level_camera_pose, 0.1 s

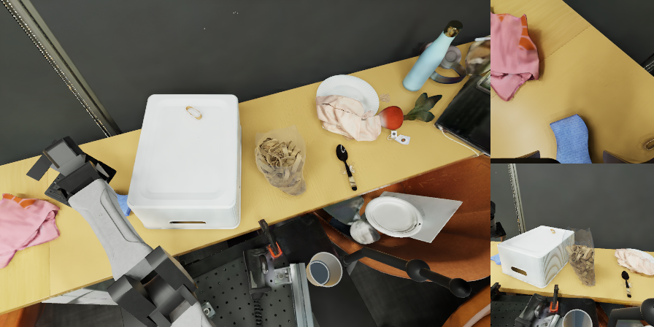R -398 709 277, -57 77 28, 41 -3 91, 74. Camera 827, 0 89 45, 100 0 0
R400677319443577528541497591074

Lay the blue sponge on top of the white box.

R401684319445581522535499594074
